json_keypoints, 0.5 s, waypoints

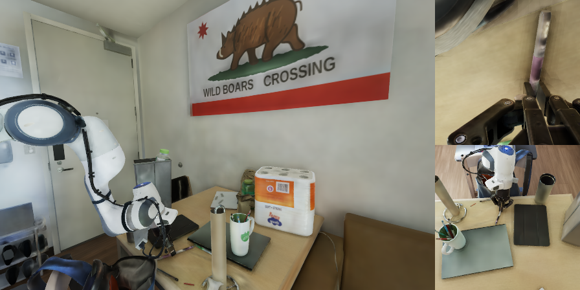R 632 11 15, 29 -10 -95, 35 94 0, 11. Camera 230 -623 568, 74 66 -11, 66 -75 -2
{"arm": {"points": [597.7, 23.5, 129.0, 626.8, -3.5, 14.7, 637.8, 25.8, 14.8]}}

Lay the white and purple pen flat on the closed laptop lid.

{"arm": {"points": [616.6, 21.6, 167.4, 647.6, -0.4, 53.2, 654.6, 18.4, 53.2]}}
